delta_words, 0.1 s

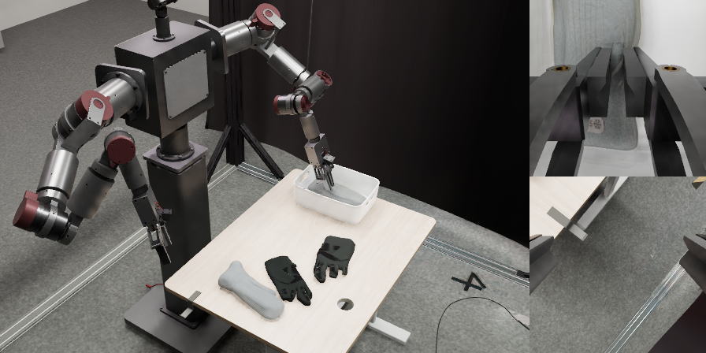R -260 1073 1194, 29 95 -15, 11 -19 -98, 82. L 237 1247 1771, 31 95 -1, -53 17 -83, 9. Camera 1317, 0 56 83, 100 0 0

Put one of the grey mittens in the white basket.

R left 2 down 1 away 1 tipaway 0 L right 1 down 3 away 1 tipaway 0 close 9
